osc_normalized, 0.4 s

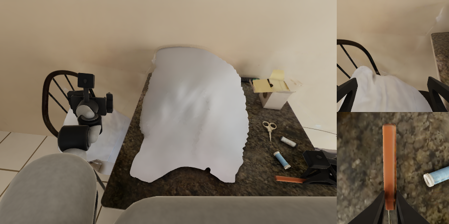R 276 -364 47, 5 41 -91, 99 -12 0, 14. L 537 327 172, 96 13 -23, 9 -98 -17, 89. Base. Camera 65 62 560, 70 0 -71, 0 -100 0

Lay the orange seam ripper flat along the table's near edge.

[-0.047, -0.051, -0.010, -0.002, -0.005, 0.453, 1.00, 0.000, 0.000, 0.000, 0.000, 0.000, 0.000, -0.98, 0.000, 0.000, 0.000]
